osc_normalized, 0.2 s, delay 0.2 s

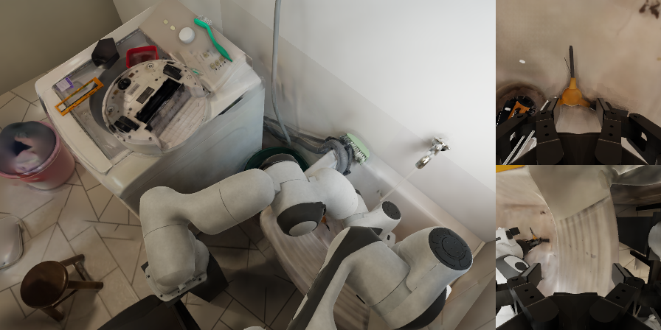R 327 -205 494, -2 -1 -100, -100 -3 2, 85. L 523 -150 39, -21 -6 -98, -91 -35 22, 45. Camera 28 -81 1300, 30 35 -89, 76 -65 0

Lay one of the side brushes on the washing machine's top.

[0.000, 0.000, 0.000, 0.000, 0.000, 0.000, -1.00, 0.001, -0.002, 0.002, 0.000, 0.000, 0.000, -0.07]
